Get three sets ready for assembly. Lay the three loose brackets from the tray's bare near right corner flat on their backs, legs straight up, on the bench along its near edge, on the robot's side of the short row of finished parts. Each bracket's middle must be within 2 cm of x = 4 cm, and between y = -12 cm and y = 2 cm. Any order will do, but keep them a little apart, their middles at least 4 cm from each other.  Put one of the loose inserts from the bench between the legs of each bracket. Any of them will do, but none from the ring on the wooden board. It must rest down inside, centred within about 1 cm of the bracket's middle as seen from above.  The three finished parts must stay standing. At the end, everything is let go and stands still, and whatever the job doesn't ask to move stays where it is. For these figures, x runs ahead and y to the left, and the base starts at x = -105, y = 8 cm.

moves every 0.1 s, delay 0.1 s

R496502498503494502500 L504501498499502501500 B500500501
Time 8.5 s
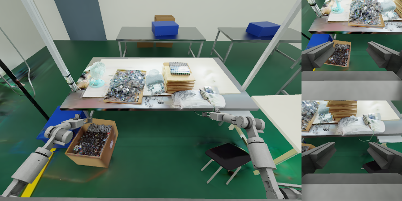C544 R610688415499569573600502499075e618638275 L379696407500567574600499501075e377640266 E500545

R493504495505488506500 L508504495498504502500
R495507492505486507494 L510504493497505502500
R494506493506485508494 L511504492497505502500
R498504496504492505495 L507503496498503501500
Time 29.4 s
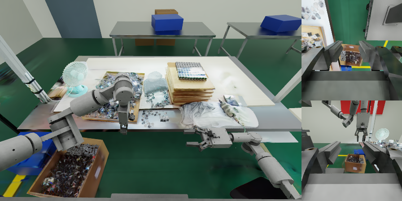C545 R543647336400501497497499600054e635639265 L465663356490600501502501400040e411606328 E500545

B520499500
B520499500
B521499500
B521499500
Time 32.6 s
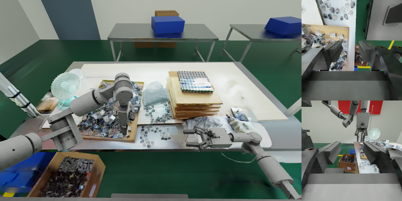C545 R544645334400501497497499600054e637637263 L466661354490600501502501400040e412604325 E500545

B520499500
B520499500
B520499500
B520499500
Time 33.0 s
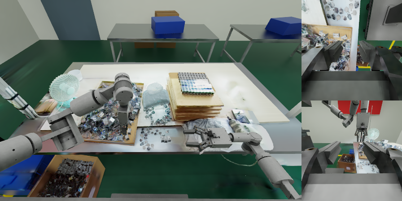C544 R542645335400501498498499600054e633637262 L463661355490600501501501400040e409604328 E500545

B521499500
B521499500
B521499500
B520499500
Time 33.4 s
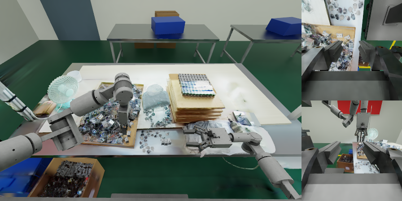C545 R542650334400501499499499600054e633642261 L463665355490600501500501400040e409608328 E500545

B520498500
B520498500
B520498500
B520499500
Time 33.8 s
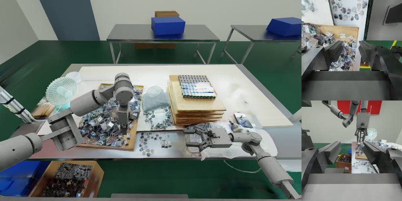C545 R542648336400501498498499600054e634640264 L463664356490600501501501400040e409607328 E500545

B520499500
B520499500
B520499500
B521499500
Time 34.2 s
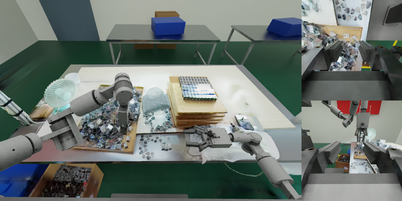C545 R547648337400501498498499600054e638640265 L468664357490600501501501400040e414607329 E500545

B521499500
B521499500
B520499500
B520498500
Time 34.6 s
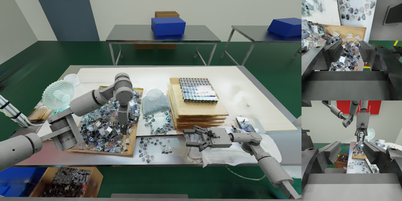C545 R546650335400501498498499600054e638642262 L468665355490600501501501400040e413608327 E500545

B515498500
B510498500
B506499500
hold
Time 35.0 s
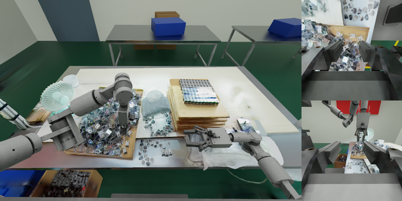C545 R543646333400501500500499600054e634638259 L465661354490600501499501400040e410604327 E500545

hold
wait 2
L500505502500503500500
L500509505500506500500
L500511507499506499500
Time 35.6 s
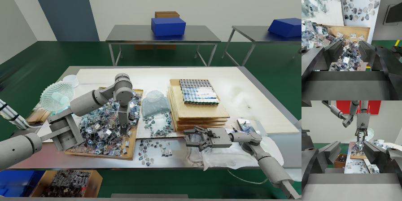C545 R543650332400501499499499600054e633641259 L464666354491600501496501400040e409608326 E500545

L500511507499506499500
L500512507500506499500
L500512507500506499500
L500511507500506499500
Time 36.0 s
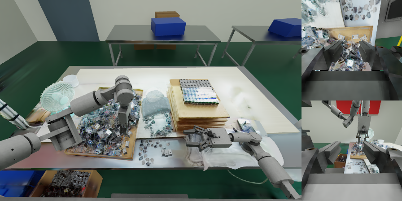C545 R543650332400501499499499600054e633641259 L465671357492600501486500401040e407608326 E500545

L500511507500506499500
L500512507499507499500
L500511507499507498500
L500511507500506498500
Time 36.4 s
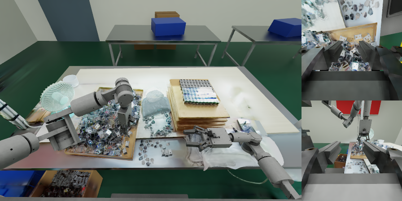C545 R543650332400501499499499600054e633641259 L465675359494600501477500403040e406608326 E500545

L500511507500506499500
L500511507500506499500
L500511507499506499500
L500512507499506499500
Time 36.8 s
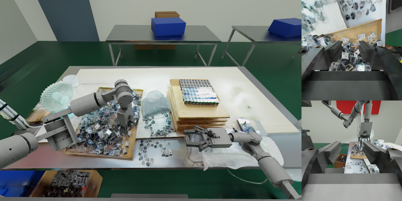C545 R543650332400501499499499600054e633641259 L465681363496600501467500406040e404608327 E500545

L501511507500506499500
L500507504500503499500
L500506503500503499505
L500507504500504499505
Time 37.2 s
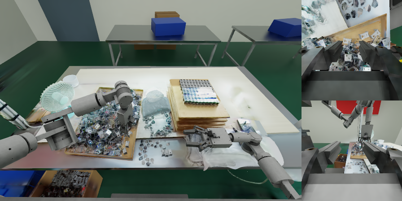C545 R543650332400501499499499600054e633641259 L465684365498600501461500408041e403608327 E500545

L500507504500504500505
L500507504500504500500
L501506504500503499500
L501506503499503499500
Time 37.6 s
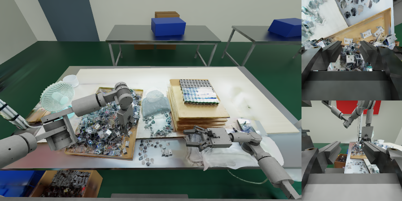C545 R543650332400501499499499600054e633641259 L465686367499600501455501410044e403608327 E500545

L500506503499503500500
L500505502
L500505501500501500500
L500505501
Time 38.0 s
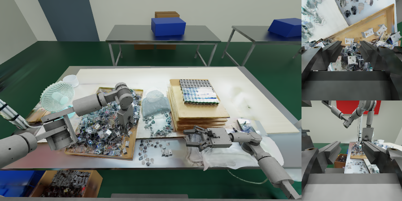C545 R543650332400501499499499600054e633641259 L465688368499600500453500412044e403608327 E500545

L500504501
L500504500500501499500
L501504500
L500504500
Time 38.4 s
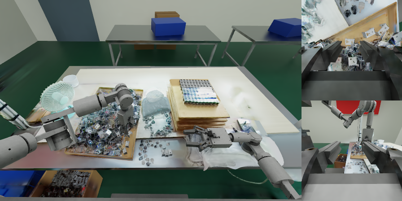C545 R543650332400501499499499600054e633641259 L465690368499600500452500412044e403609327 E500545

L500503501
L500503500
L500503500
L500504500
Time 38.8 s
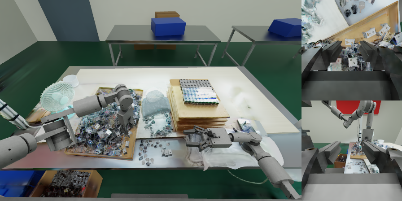C545 R543650332400501499499499600054e633641259 L465691368500600500452500412044e403609326 E500545

L500504500
L500504500
L500504500
L500503500
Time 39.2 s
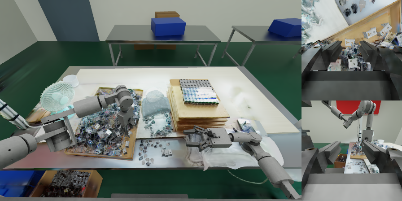C545 R543650332400501499499499600054e633641259 L465693368500600500452500412044e403609326 E500545

hold
hold
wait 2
L501506500500501500500
L502511501
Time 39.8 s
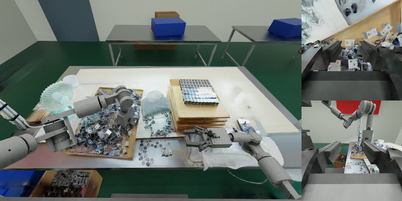C545 R543650332400501499499499600054e633641259 L465694368500600500451500413044e403610326 E500545

L502513501500502500500
L502513501
L501513500
L501513500
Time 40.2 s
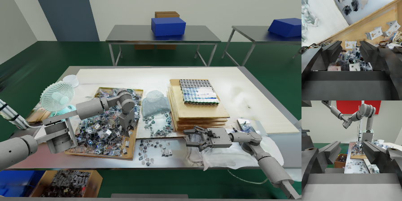C545 R543650332400501499499499600054e633641259 L466699368500600500450500413044e405611325 E500545

L500513500
L500512500
L500507500500500500495
L501502500500500500495
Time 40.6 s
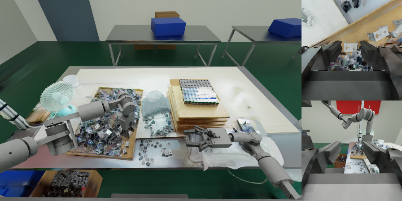C545 R543650332400501499499499600054e633641259 L466704368500600500450500413044e405611324 E500545

L500500500500500500495
L500500500500500500493
L500500500500500500493
L500500500500500500493
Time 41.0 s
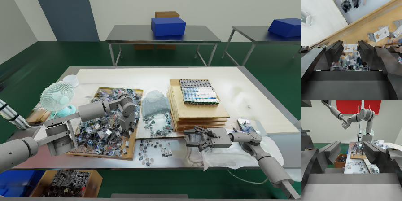C545 R543650332400501499499499600054e633641259 L466704368500600500450500413035e406612323 E500545

L500501500500500500493
L500500500500500500495
L500500500500500500495
R497502499 L500495500500500500506
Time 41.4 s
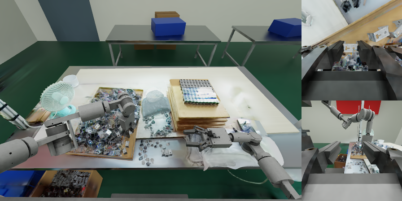C545 R543650332400501499499499600054e633642258 L466704368500600500450500413033e405611324 E500545

R493505498500500499500 L500490500
R491506498 L500488500
R491507499500500499500 L500487500
R491507499500500498500 L500486500
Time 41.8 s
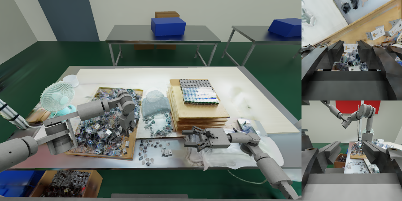C545 R540651332400502500500500600054e632642258 L465699368499600500450500414033e405611324 E500545

R491506498 L501487500
R491506498 L502488498500500498500
R491507498500500499500 L503489496499499496500
R491506498500500498500 L504491493498498493500
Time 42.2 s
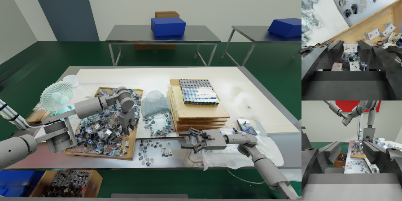C545 R536654331400504500500500600054e630642257 L466694368502600500450501413033e402611325 E500545

R491506499 L506493490497497490500
R490507498501500499500 L506495489497497489500
R491507498500500498500 L506496489497497490500
R491506498 L506496489497497490500
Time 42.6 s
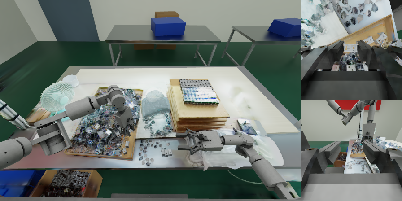C545 R533657330400506500500500600054e628643257 L469691364515599497453504412033e395614323 E500545

R491506498500500499500 L506495489497497489500
R491507498500500499500 L506496489497497489500
R491507498500500498500 L506496489497497490500
R491507498 L506496488497497490500
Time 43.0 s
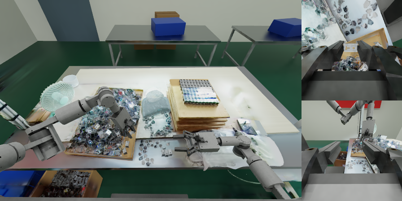C545 R529659330400508500500500600054e626643256 L472689359531595493458507409033e387618319 E500545

R491507498 L506496488497497490500
R490506498500500499500 L506496489497497490500
R490506499500500498500 L506495489497497489500
R491507498 L506495489497497489500
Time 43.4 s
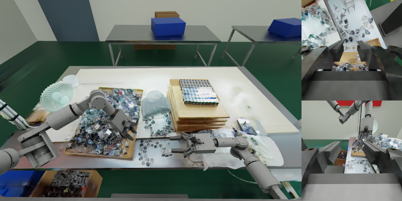C545 R525662329401510500500500600054e624644256 L475686354547588491464510407033e379623312 E500545

R491506498500500498500 L506496489497497490500
R491506498 L506496488497497490500
R491507498 L506495488497497489500
R491506498500500499500 L506496488497497489500
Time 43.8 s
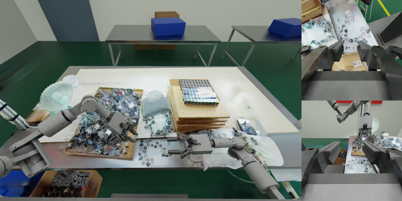C545 R521664328401512500500500600054e623644255 L477684350559580489469511406033e374627306 E500545

R490506499 L506496489497497490500
R490507499500500498500 L506495489497497490500
R491506498 L507495489497497489500
R491507498500500498500 L507496488496497489500
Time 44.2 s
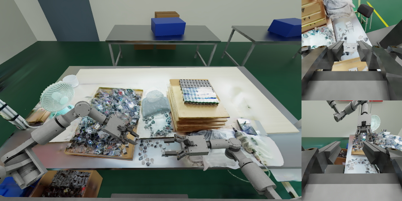C545 R517667328401514500500500600054e620644255 L480682345572568489475511404033e370632296 E500545

R491506498 L506495488496497490500
R491506498 L506495489497497490500
R491507499500500499500 L506495489497497489500
R491507499 L507495489497497489500
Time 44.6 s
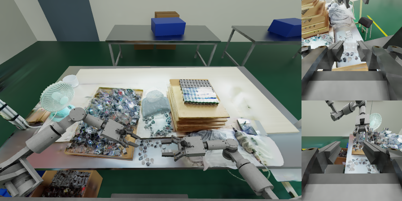C545 R513670327401516500500500600054e618645255 L483679340583555489480511403033e368636288 E500545

R490506498500500498500 L507495489497497490500
R490506498 L506495488496497490500
R491507498501500498500 L506495488496497489500
R491506498 L506495489497497489500
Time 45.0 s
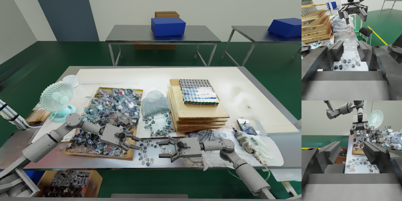C545 R510673326402519501501500600054e616645255 L486677335591541490485509401033e368639279 E500545

R491506498 L506495490497497490500
R495504499 L504497493497498494500
R495503499500500499500 L504497494497498495500
R494504499 L504495494498498493500
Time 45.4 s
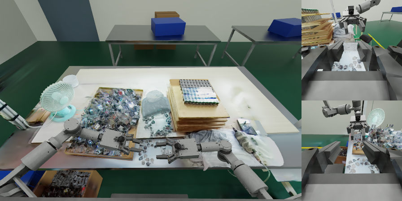C545 R507674326402520501501499600054e614645254 L488675332595531492490507401033e370641272 E500545

R494504499500500499500 L504496493498498493500
R494501500500500501500 L503496494498498494500
R494499499500499503500 L503495495498498494500
R494498499499500504500 L503495495498499494500
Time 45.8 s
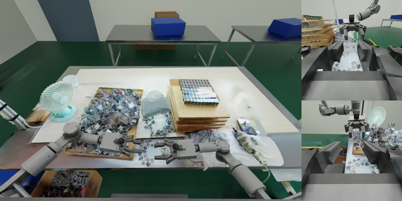C545 R505675326402519501501499600054e613645254 L490673330597522494493506400033e372642268 E500545

R495498500500500504500e490500500 L502496496498499495500
R494496500500500506500 L503493495498498493500
R493493500500500509500 L504490493497497490500
R492491500499500510500 L505489493496497489500
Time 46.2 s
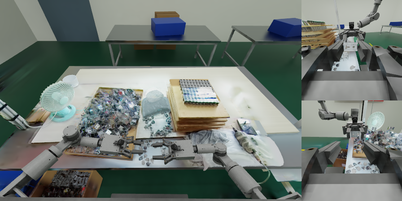C545 R502673325400509500500498600054e608645255 L491669328599510496496503400033e375643264 E500545

R492491500499500510500 L504489493497497490500
R496495500500500506500 L502494496498499494500
R499498500 L501499498
hold
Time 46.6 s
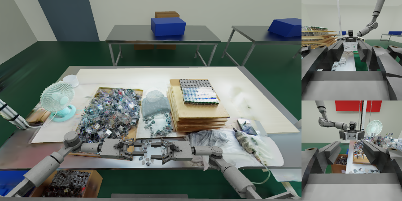C545 R500671325400501500500500600054e605645257 L492667325600501498498500400033e377644260 E500545

hold
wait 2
R498496500 L500500500500500500504
R496492500
R494492500
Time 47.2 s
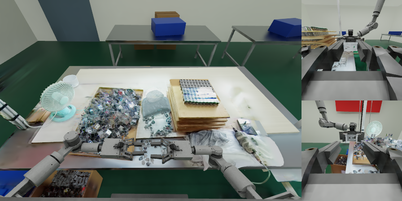C545 R499669325400500500500499600054e605645257 L492667325600501498498500400033e378644261 E500545

R493494500
R492496500500500500495
R492498500500500500495
R491499500500500500494
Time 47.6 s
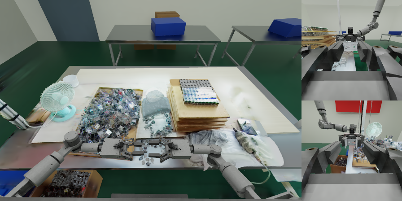C545 R497667326400500500500499600051e604645256 L492667325600501498498500400033e377644261 E500545

R491499500 Le494499502
R495500500500500500494 Le494499502
R499500500500500500494
R500500500500500500487
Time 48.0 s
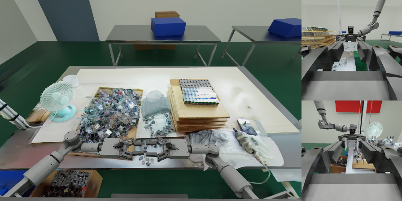C545 R494666326400500500500499600044e602645256 L492667326600501498498500400033e376644261 E500545

R500501500500500500487
R500501500500500500487
R500500500500500500487
R500500500500500500494
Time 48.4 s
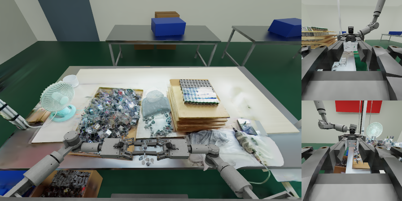C545 R494666326400500500500499600033e602645256 L492667326600501498498500400033e376644261 E500545

R500501500500500500494
R500501500500500500494 L500500500500500500514
R500500500500500500504 L500500500500500500514
L500501500500500500512
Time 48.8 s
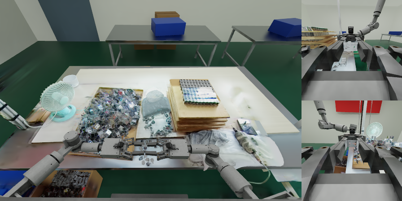C545 R494666326400500500500499600033e602645256 L492667326600501498498500400039e376644261 E500545

hold
R505501500 L495500500
R510501500 L490500500
R512504499500500495500 L488501501
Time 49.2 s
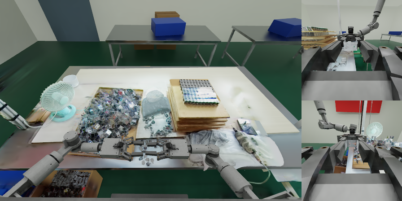C545 R495667326400500500500499600033e604645256 L490667326600501498498500400046e375644261 E500545

R512506499500500491500 L488502502
R512508499501500489500 L490504504496495505500
R511509499500500488500 L492505505492491509500
R511510499500500487500 L493507505491490510500
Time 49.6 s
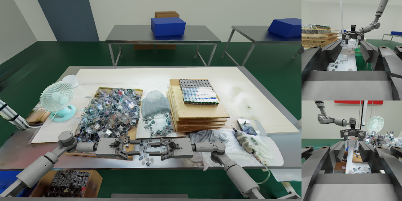C545 R500669325401515500500500600033e609645255 L486667328600507505505494400046e371643257 E500545

R511510499501500487500e520500502 L493508506491490510500
R512510499501500488500 L493508506491490510500
R512510499501499488500 L492508507491490510500
R511509499501499487500 L492508507491490510500
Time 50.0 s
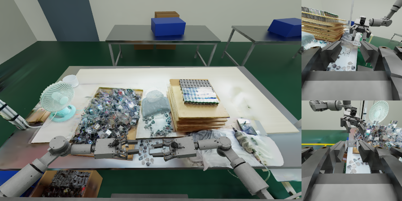C545 R505674325406533500500500600033e616645255 L483670331596523517522480404046e365641249 E500545

R511509499501500487500 L493508507492490511500
R512509500501500488500 L493508507492491511496
R512509499500500488500 L493507507492491510500
R511509499500500488500 L493507507491490510500
